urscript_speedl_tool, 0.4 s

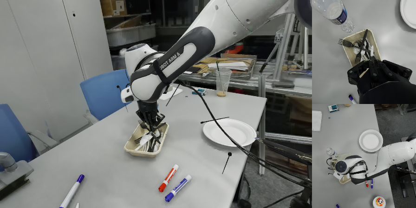R -45 418 623, 8 99 13, 82 1 -57, 8. Camera 514, -3 44 90, 100 8 0

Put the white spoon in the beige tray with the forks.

speedl(in_tool([-0.009, -0.017, 0.040, 0.00, -0.01, -0.02]), a=5)
rq_move(254)
